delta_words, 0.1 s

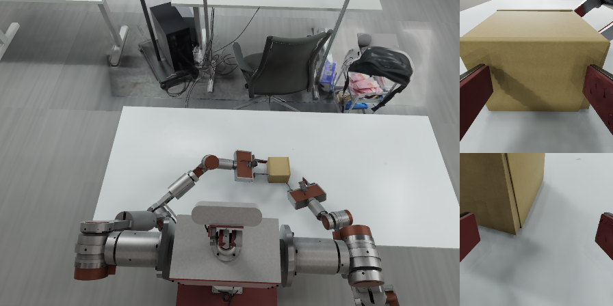R 334 1309 523, -24 55 80, 96 -1 29, 84. L 184 1298 596, 96 29 3, 3 1 -100, 66. Camera 1359, 0 88 47, 100 -1 0

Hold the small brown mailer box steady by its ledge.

R left 17 down 6 near 18 tipaway 5 ccw 3 tipleft 2 L left 4 up 30 away 2 tipright 9 close 1
